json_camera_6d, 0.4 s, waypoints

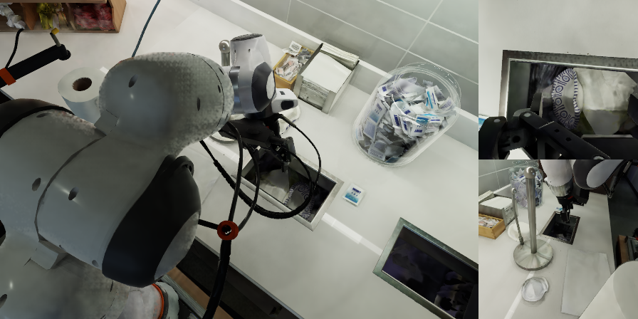R 86 18 836, 18 78 60, -79 -25 56, 87. Camera 853, 1 -46 -89
{"arm": {"position": [0.086, 0.018, 0.836], "rotation": [-0.588, 0.574, -0.570, -0.788, -0.248, 0.563], "gripper": 0.087}}

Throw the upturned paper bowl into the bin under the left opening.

{"arm": {"position": [0.136, -0.084, 0.900], "rotation": [-0.616, 0.645, -0.453, -0.787, -0.474, 0.396], "gripper": 0.087}}
